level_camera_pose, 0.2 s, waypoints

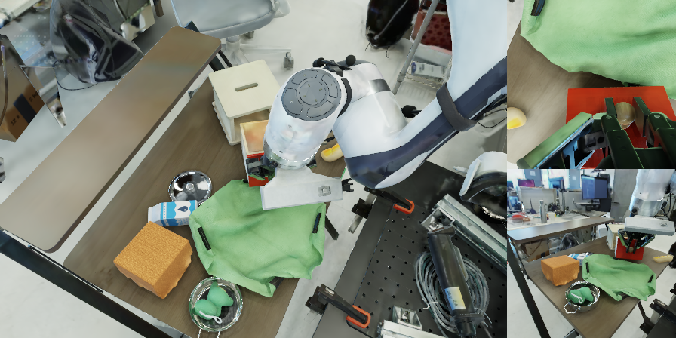R 48 649 409, -6 96 27, -99 -2 -17, 24. Camera 730, 0 84 55, 100 0 0
R512662352494596527401498483024

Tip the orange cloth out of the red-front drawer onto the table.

R510661357494596528401499483000
